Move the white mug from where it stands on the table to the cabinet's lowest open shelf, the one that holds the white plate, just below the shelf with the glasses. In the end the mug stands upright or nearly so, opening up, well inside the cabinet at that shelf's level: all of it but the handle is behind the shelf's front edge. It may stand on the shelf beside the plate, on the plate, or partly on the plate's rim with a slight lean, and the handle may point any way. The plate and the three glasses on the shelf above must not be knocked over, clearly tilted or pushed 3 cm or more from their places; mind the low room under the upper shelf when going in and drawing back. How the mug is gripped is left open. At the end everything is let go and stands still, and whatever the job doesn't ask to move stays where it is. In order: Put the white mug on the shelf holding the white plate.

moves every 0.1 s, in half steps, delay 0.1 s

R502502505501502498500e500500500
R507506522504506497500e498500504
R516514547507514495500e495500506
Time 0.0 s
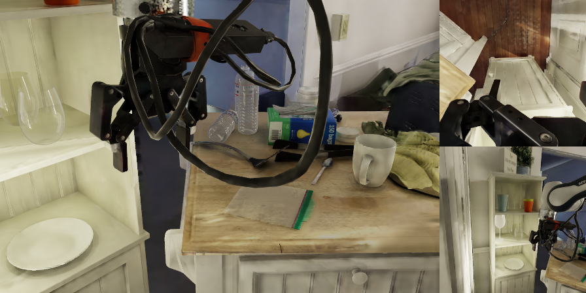C524 R476559361494600496427493432088e592463330

R531522579514524491500e493500510
R545530609520534488500e491500513
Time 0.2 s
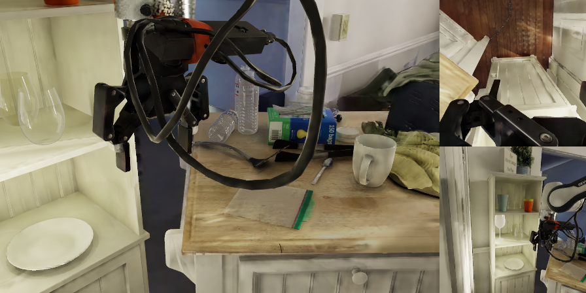C524 R477560364495600497425495434088e591463330

R557538633525542486500e488500519
R566542650530550486500e486500522
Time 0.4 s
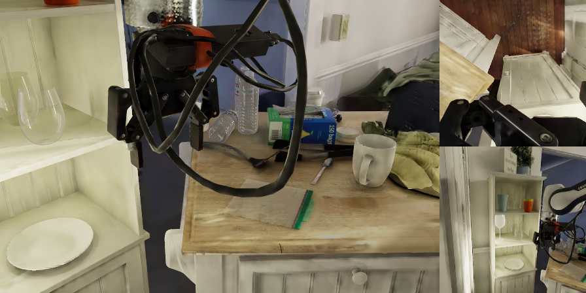C524 R482563375500600504419502442088e591463332

R578544662534554486500e484502526
R591546671537558485500e483502527
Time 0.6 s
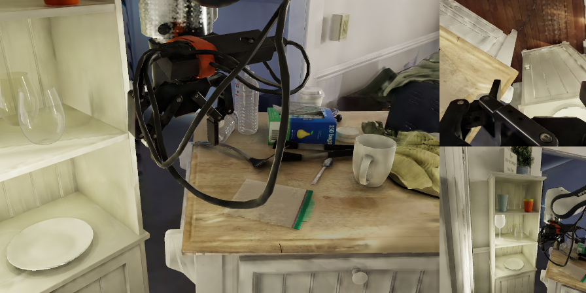C524 R488566387505599512412510453088e590463333

R604544676541560485500e483502529
R617542678543562486500e483502532
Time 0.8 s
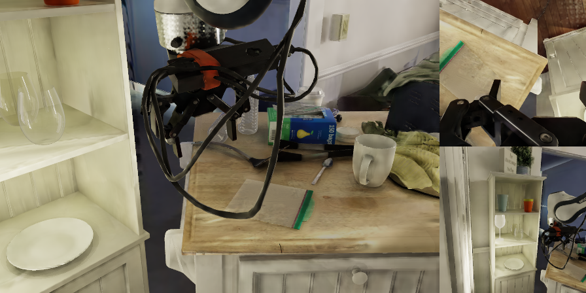C524 R496569400513597520407519468088e588463335

R627540676547560488500e485504533
R634538671548558491500e487504534
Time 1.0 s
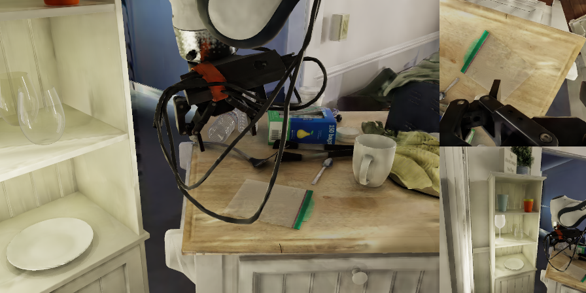C524 R506572414521593529404526486088e587464338

R640536663549556492500e489504535
R644534652550554495500e490504536
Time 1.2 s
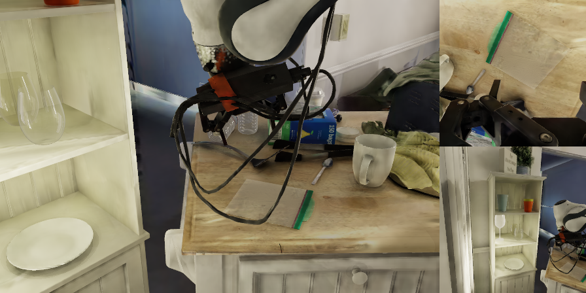C524 R517575427529588537405530503088e586464341

R644532638549550496500e490504536
R642530626548544498500e493506535
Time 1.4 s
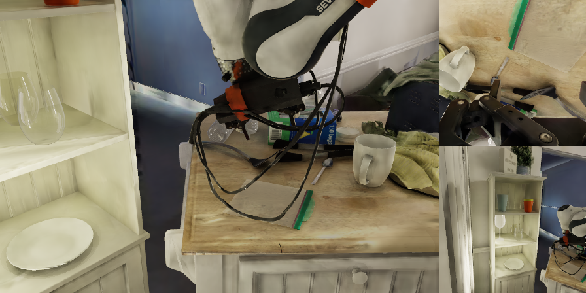C524 R526577436534584542406530516088e586464343

R640528613547540500500e496506534
R633526599545534501500e497506532
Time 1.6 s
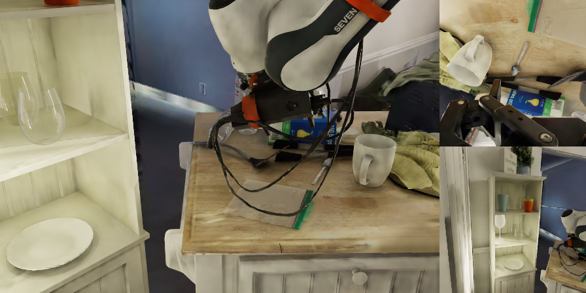C524 R537579446541578548409529531088e585464345

R627524586541530503500e498506530
R616524572538524504500e500506527
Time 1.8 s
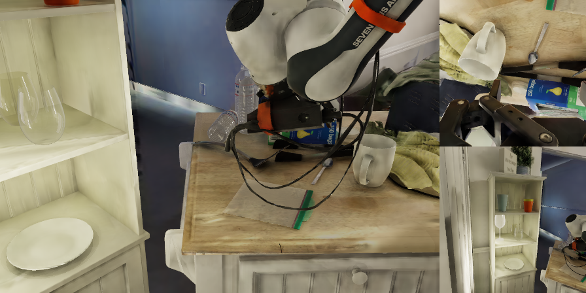C524 R551581455548570553414525544088e585465348

R606522560536520505500e500504525
R594522549531516505500e501504523
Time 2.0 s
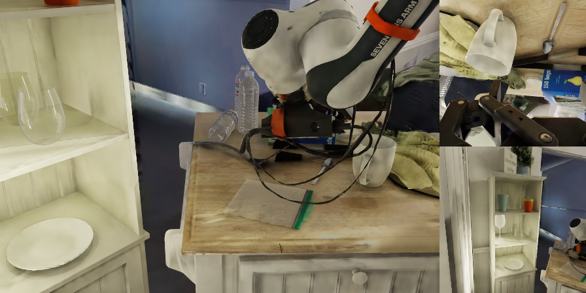C524 R558582459550566556416521550088e585465350

R579520539526512507500e503504520
R563516531520510506500e502504517
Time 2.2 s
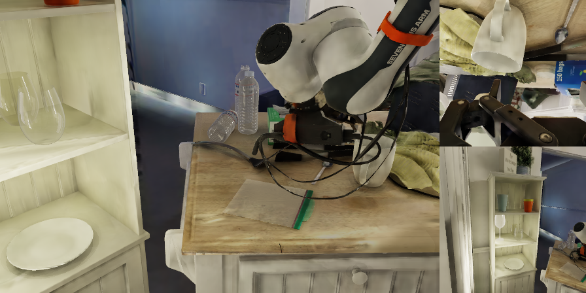C524 R565583462552561559418517555088e585466352

R549514523515506506500e502502513
R530510516511504506500e503502508
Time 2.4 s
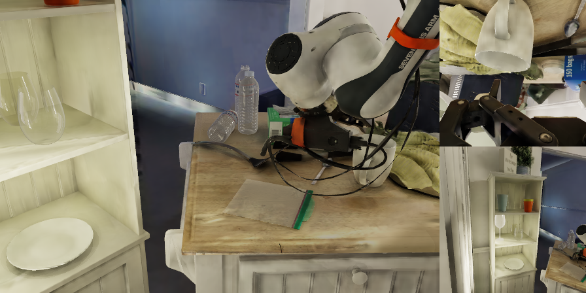C524 R571585465554558560420513559088e585466353

R515506510506502505500e503500504
R506504505
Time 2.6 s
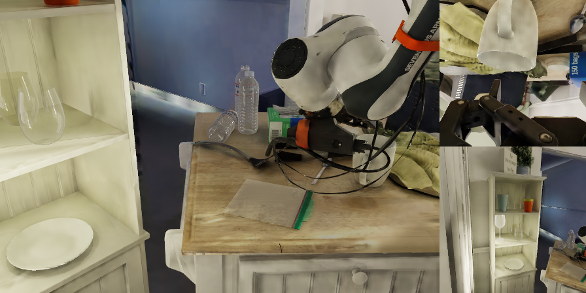C524 R573585465554558561421511560088e585466354

R502502505
R502502505
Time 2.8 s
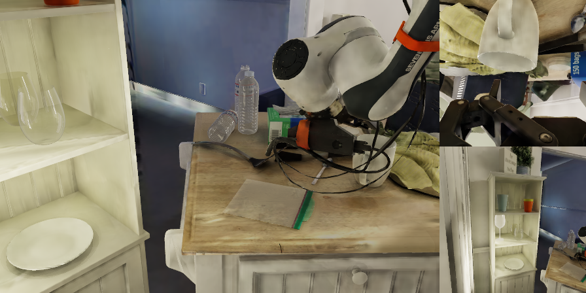C524 R573585465554558561421511560088e585466354

R502502505
R503502504
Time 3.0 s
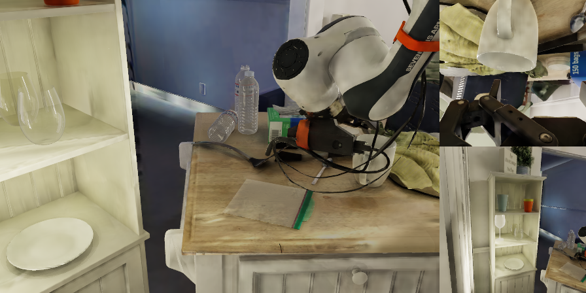C524 R573585466554558561421510560088e585466354

R504502502
hold
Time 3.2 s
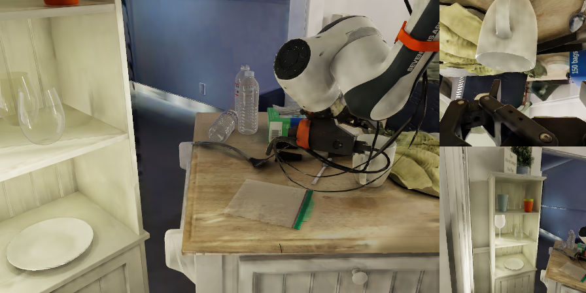C524 R573586466553558562421510560088e585466354

hold
hold
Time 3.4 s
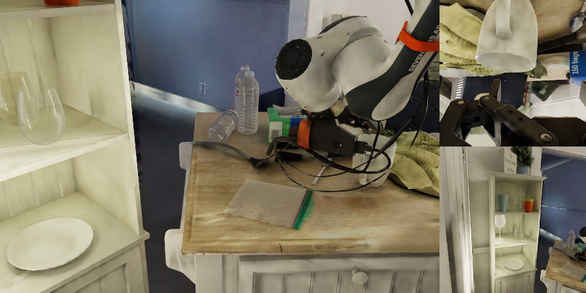C524 R573586466553558562420509560088e586466354

hold
R515516519500500500460
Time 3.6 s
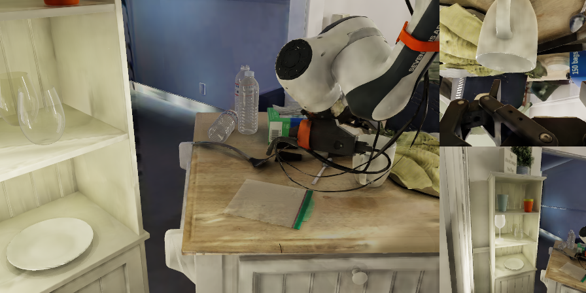C524 R573586466553558562420509560088e586466354

R531534536500500500460
R534538538500500500461
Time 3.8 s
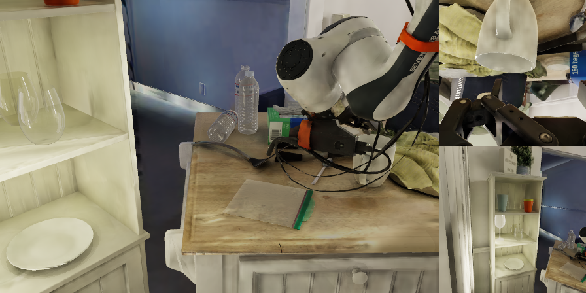C524 R574586467553558562420509560080e585466355

R539550552501500498471
R536554561501500498481
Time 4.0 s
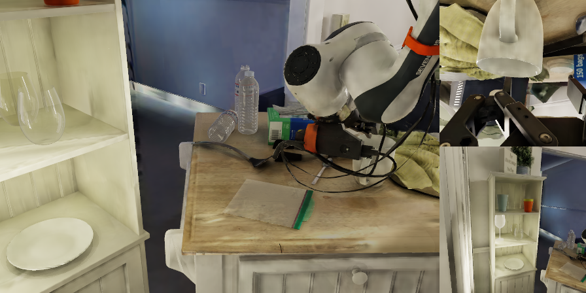C524 R579590469553558562420509560056e585467358

R526546559501500498491
R520540553
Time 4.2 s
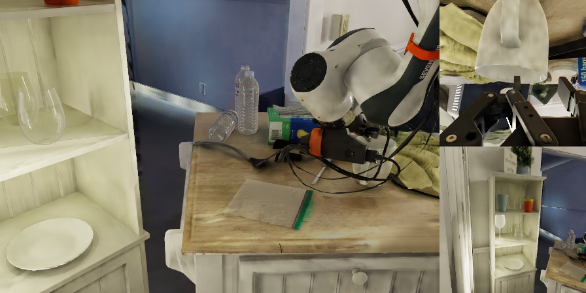C524 R581593471553558562420509559046e583468361

R514532548
R507522542
